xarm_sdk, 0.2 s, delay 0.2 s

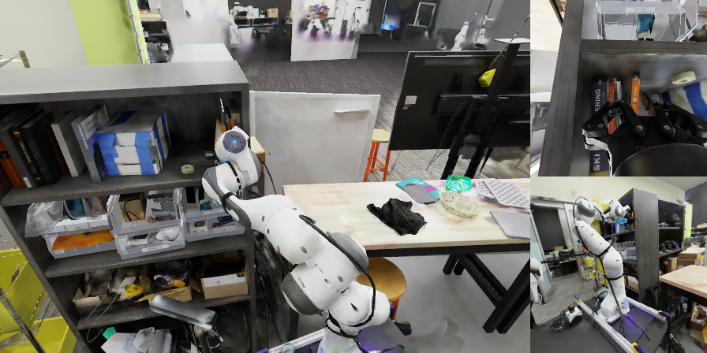R 578 244 564, 82 -6 -57, 12 99 7, 39. Camera -451 469 1129, 78 -32 -54, -37 -93 0
arm.set_servo_cartesian([577.5, 244.3, 564.2, 172.9, 54.7, 167.5])
arm.set_gripper_position(371)

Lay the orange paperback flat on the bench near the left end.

arm.set_servo_cartesian([582.3, 246.6, 562.3, 171.9, 54.8, 166.2])
arm.set_gripper_position(364)
